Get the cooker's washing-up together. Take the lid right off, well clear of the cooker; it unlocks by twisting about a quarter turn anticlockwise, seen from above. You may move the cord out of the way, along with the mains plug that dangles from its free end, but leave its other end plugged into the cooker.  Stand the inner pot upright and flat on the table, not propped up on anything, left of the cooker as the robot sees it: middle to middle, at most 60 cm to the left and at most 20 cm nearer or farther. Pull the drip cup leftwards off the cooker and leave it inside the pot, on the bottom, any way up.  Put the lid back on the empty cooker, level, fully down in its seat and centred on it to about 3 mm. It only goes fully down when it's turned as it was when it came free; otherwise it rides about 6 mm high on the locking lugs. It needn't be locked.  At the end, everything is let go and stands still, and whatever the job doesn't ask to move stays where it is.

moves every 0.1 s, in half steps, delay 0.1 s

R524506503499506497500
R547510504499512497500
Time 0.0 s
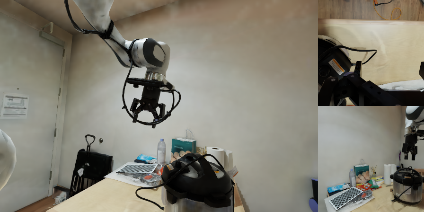C496 R483517384483598500409484538088e433436283

R596522509497524493490
R640530515496532491490
R672536519494540487485
R688538524492542486493
R692540526491544485486
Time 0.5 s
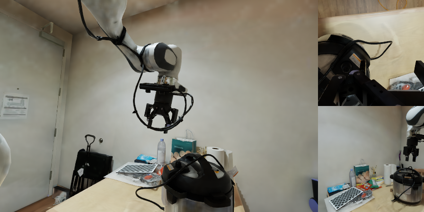C496 R501521385486599503416486552073e438436289

R692538529491544485492
R694538530491544485486
R694536530491544485492
R689534530492542486485
R686534532492542486492
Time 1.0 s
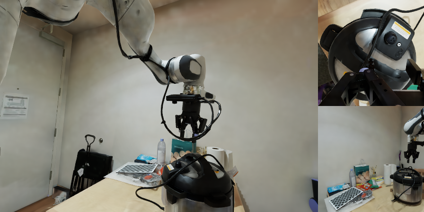C496 R534529387495600502432495573053e449441306

R654526533495534490490
R625520534497528493500
R581510530500518496500
R547500523501512498500
R523492517500508500500
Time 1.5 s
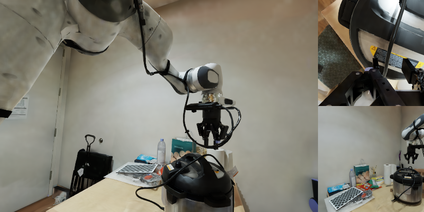C496 R557535390501600498446502584042e461449320

R511488512
R507488507
R504490505
R503494502
hold
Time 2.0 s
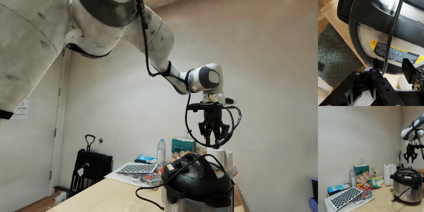C496 R559534392502600499448502585042e462450321

hold
hold
hold
hold
hold
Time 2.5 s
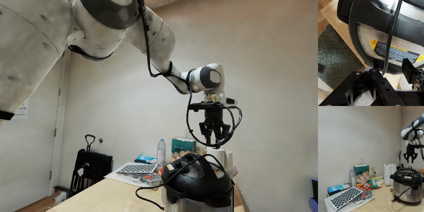C496 R559534392501600498448502586042e463451322

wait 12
R497518501
R497538501
R496564502
R500584504
R504588509
R504584509
R505558510
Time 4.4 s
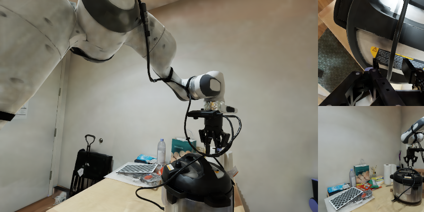C496 R558544391499600497449502586042e464452323

R504534509
R505516510505498496500
R504508509505498496500
R504508509505498496460
R504508509503498495460
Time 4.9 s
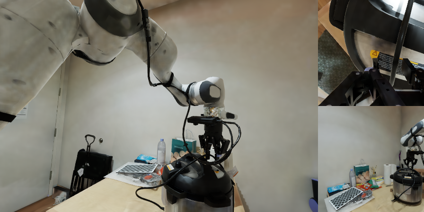C496 R559549391499600497450502586040e464453324

R501508506502498497461
R498506503501498498472
R499502502501498498482
R498500499500498500491
R498498499500498500492
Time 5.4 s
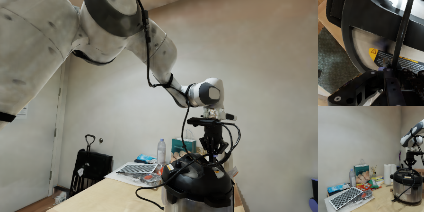C496 R559550392501600499449501586008e464453325

R498498499500498500492
hold
hold
hold
hold
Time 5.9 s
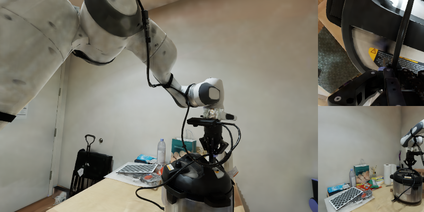C496 R559550392501600499449501586008e464453324

R497472501
R498446503501502498492
R499404528508514495492
R500372549513524494492
R497366588523542491492
R498374619530556486492
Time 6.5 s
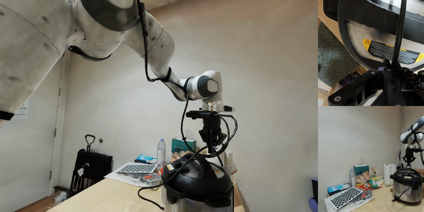C496 R559539397504600504453498588008e462451323

R501406645534566484492
R508434663538572481492
R509474673536572485492
R509504676532572487492
R513540678527570491492
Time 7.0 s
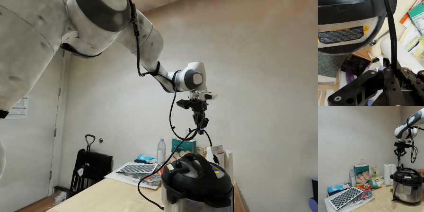C496 R556524424519596523489479597008e457451325

R515564679521566492492
R518590667516562493492
R518604655513558491492
R519622628506550490492
R517634605501544487492
